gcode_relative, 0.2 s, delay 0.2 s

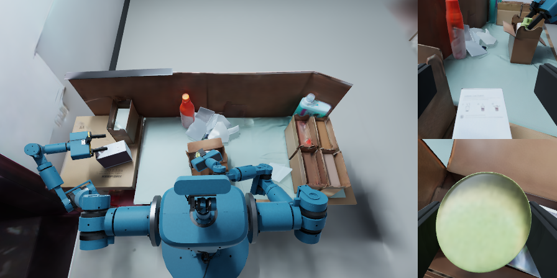R 392 15 181, 57 29 -77, 46 -89 0, 51. L 446 520 272, 26 -93 -25, -96 -28 2, 72. Camera -166 -8 1396, 48 -2 -88, -3 -100 1

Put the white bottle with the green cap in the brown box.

T1 G91 G1 X0.0 Y0.0 Z0.0 A0.0 B0.0 C0.0 S10.6
